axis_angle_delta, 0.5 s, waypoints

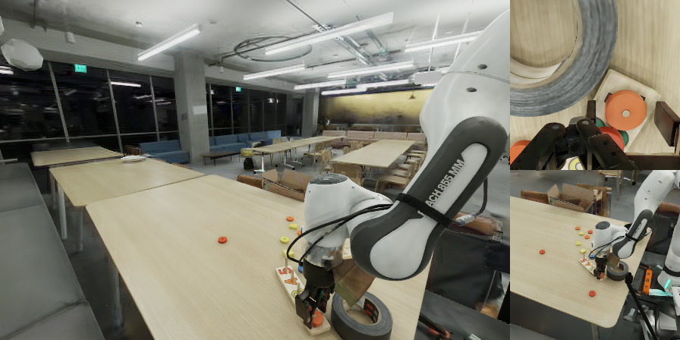R 375 186 27, 0 0 -100, 6 100 0, 53. Camera 201 562 488, 68 -69 -25, -71 -70 -1

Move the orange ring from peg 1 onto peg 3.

position: 0.0 0.0 0.0; gripper: 1.0
